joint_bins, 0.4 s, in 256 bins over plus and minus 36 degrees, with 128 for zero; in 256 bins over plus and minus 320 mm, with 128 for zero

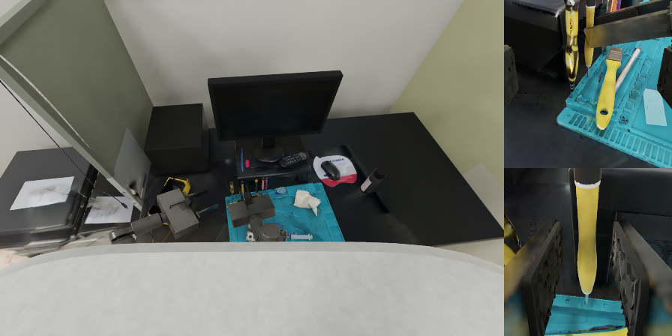R joints 116 -102 -145 -54 -52 36 77, 510 36 85, 89 26 -38, 28 -96 1, 23. L joints -83 -61 144 -94 2 -5 -14, 441 164 135, 54 -78 -32, -82 -57 1, 69. Torso joints 371. Base. Camera 63 0 909, 56 0 -83, 0 -100 0

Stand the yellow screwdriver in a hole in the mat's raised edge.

127 128 128 126 128 128 127 89 128 128 128 128 128 128 128 191 128 128 128 128
